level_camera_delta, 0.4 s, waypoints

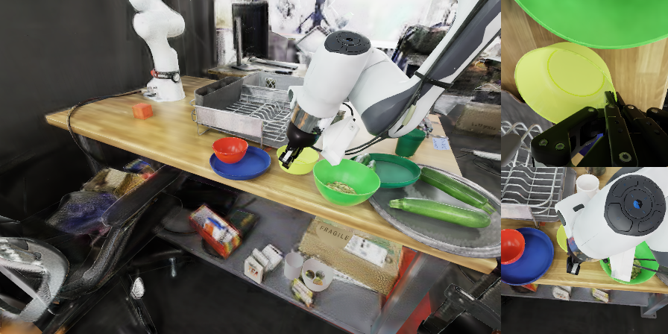R 109 353 560, -14 91 38, -57 24 -78, 4. Camera 404, 1 55 84, 100 -2 0

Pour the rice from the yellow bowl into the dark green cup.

R495511510502502500496
